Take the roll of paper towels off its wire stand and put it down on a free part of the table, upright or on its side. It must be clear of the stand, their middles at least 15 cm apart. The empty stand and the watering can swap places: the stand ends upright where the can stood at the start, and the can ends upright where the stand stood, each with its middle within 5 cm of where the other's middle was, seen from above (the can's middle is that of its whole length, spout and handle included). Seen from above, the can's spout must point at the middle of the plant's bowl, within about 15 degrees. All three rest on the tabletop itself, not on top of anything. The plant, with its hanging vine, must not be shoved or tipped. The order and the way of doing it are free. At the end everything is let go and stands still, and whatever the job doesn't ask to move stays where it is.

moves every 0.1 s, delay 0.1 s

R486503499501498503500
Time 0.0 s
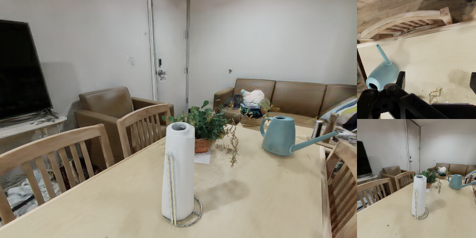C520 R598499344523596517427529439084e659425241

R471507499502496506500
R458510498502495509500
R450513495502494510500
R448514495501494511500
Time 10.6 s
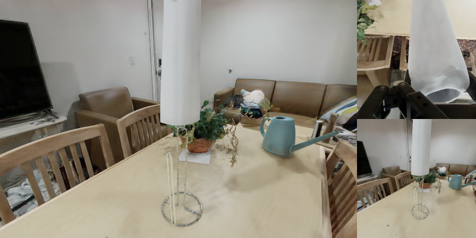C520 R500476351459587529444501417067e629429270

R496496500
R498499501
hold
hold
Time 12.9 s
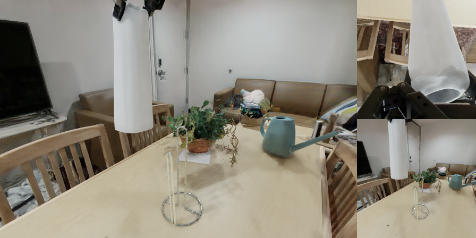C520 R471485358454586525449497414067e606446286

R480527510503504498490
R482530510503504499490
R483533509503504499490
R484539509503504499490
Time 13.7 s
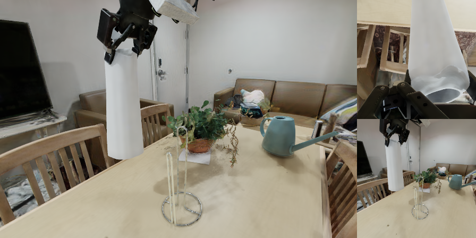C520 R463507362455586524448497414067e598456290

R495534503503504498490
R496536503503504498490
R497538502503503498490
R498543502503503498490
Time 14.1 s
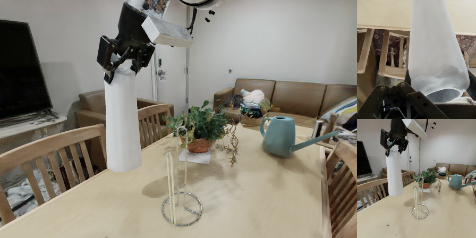C520 R461518363455586524448497415067e596460292

R499535502503503498490
R499537501503503498490
R500539501504503498490
R500542500504503498490
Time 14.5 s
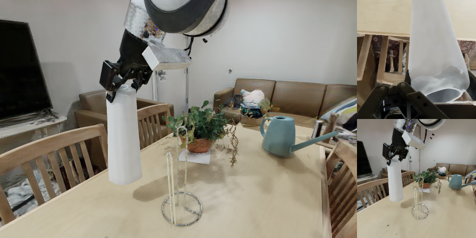C520 R460529363455586524448497415067e594463293

R500536500504503498490
R500533500503503499490
R501527500503503499490
R501524500503503498490
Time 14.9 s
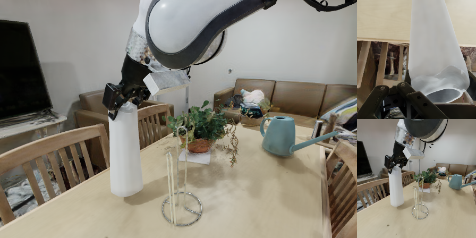C520 R460541363455586525448497415067e593466294

R502520500503503498490
R501517499503503498490
R500514499503503498490
R500513499503502498490
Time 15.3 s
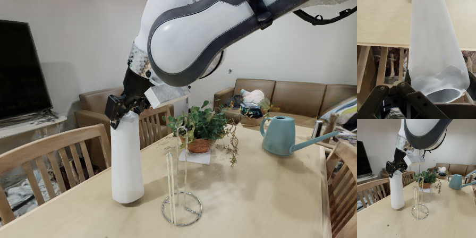C520 R460547363455586525447497415067e592468295

R500512499503502498490
R500510500503502499490
R501509500504502499490
R501510500504502498490
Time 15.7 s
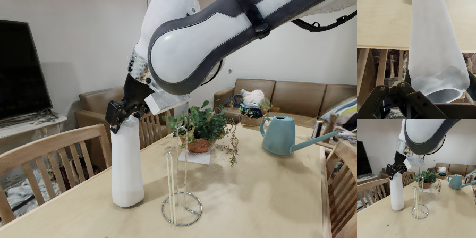C520 R460550363455586525447497415067e591470295

R501508499503502498490
R501505499503502498490
R500502499503502498490
R500501499503502498490
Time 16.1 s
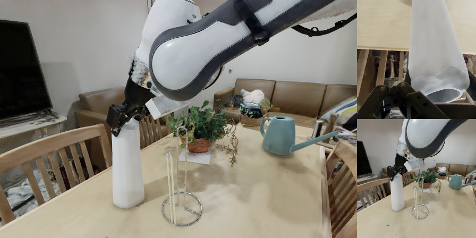C520 R460552363455586525447497415067e591470295

R500501499503502498490
R500501499503502498490
R500501498502502499490
hold
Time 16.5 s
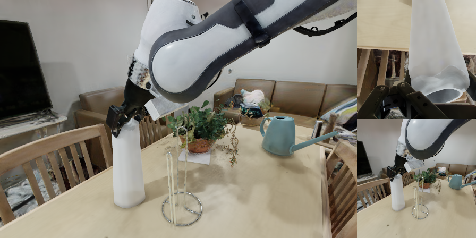C520 R460552363456586526447499415067e591470295

hold
hold
R502500501
hold
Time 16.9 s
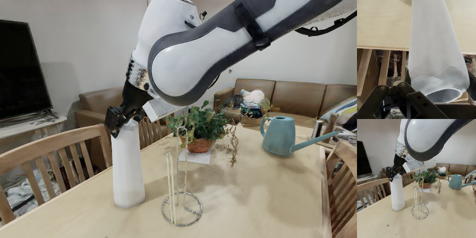C520 R460552363457586528446500416067e590470294

hold
hold
R501500500500500499517
R501500500500500499517
R501500500500500499517
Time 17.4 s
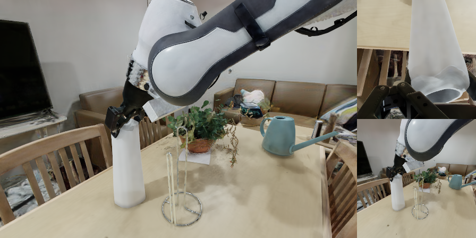C520 R460552363457586528446500416072e590470294

R501500499500500500512
hold
hold
hold
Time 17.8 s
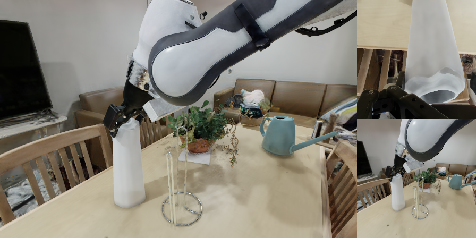C520 R460552363457586528446500416084e590470294

hold
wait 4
R503486498
R505473497
R508460495
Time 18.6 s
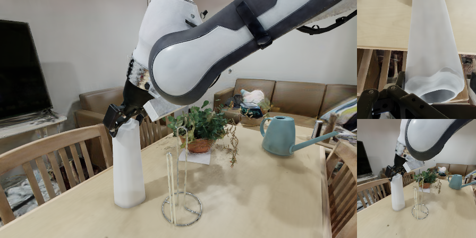C520 R460550363456585528446500416084e591468293

R512452493499500499500
R527450488495500493489
R539451484491500488489
R548466483490500487482
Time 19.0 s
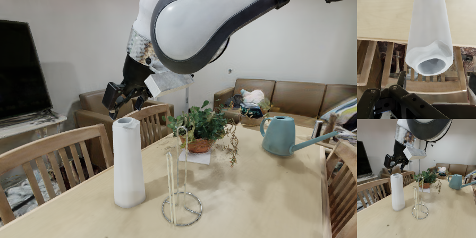C520 R465535362460587529445502417073e596460291

R552481482489499488491
R553496481489498490492
R538504484491497493500
R538505484492497493491
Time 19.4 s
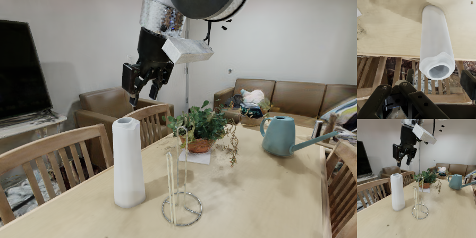C520 R478529359470592524443503418063e602452289

R539504482491496493491
R542502481491496493494
R534499483492496495500
R530498484493496496492
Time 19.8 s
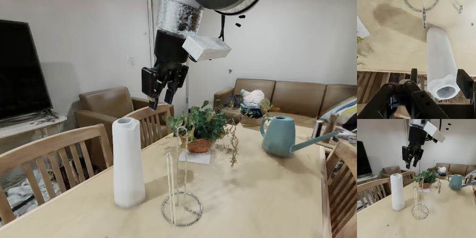C520 R489531357478595520442503418055e607447287

R525498484493496496491
R522499485493496496492
R518499487493496497500
R514498488493496498500
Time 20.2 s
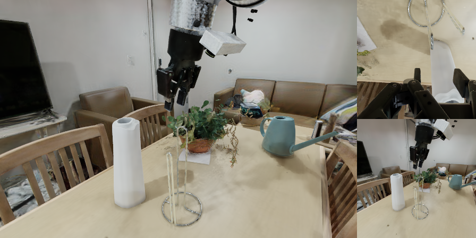C520 R498531355483597517442504418046e611443285

R511498489494496499500
R508498490494496500500
R507498490494496500500
R506498490494496500500
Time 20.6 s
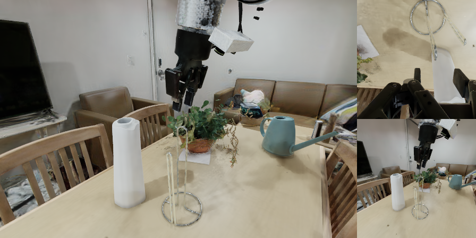C520 R503532354486598515442504419046e613441285

R506497490495496500500
R503497491495495500500
R500497491495495501500
R497497492495496501500
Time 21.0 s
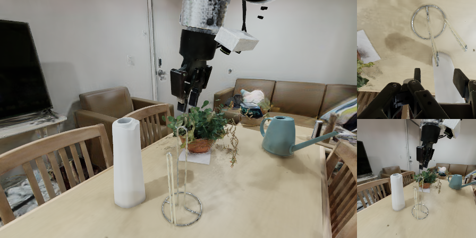C520 R505532353487598514442504418046e614440284

R496497493495496501500
R495497493496496502500
R494497493496496502500
R495497495497496502500
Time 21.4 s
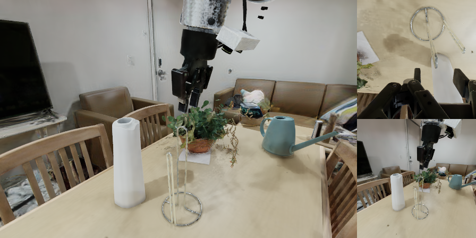C520 R505532352487598512443503418046e614440284

R497497498498497501500
R498498500
R498499501
R498499501
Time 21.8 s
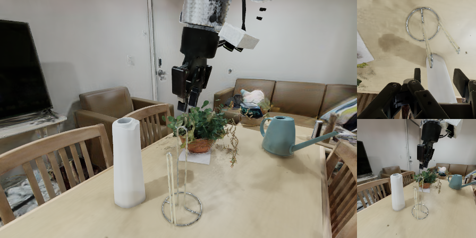C520 R505531351485598510446500416046e615440284

R498500501
R498501501
R498501501
R498502501
R498502501
R498502501
R498502501
R499501501
hold
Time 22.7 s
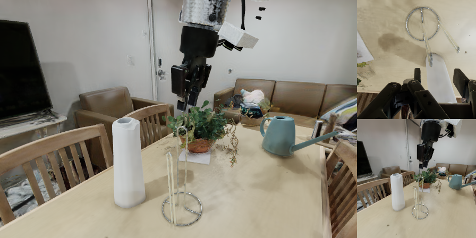C520 R504531351485598510446500416046e615440284

hold
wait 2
R498512501500498500500
R496525503500495500500
R495533504500494500500
